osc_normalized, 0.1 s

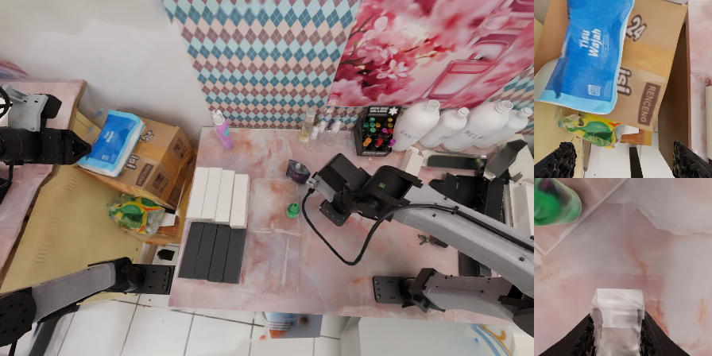R 211 -160 107, 13 13 -98, 78 -63 1, 25. L 274 441 301, 46 0 -89, -1 -100 0, 59. Camera 50 -2 712, 37 3 -93, 4 -100 -2

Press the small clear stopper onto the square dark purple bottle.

[0.077, 0.015, 0.041, -0.001, 0.002, 0.021, 1.00, 0.000, 0.000, 0.000, 0.000, 0.000, 0.000, -0.29]
